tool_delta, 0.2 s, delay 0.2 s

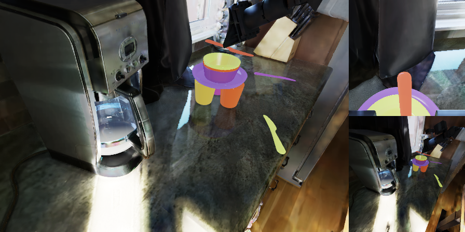R 172 211 655, -58 52 63, 73 0 68, 14. Camera 411, 1 60 80, 100 -2 0

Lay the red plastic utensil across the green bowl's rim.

R475487517499496501486
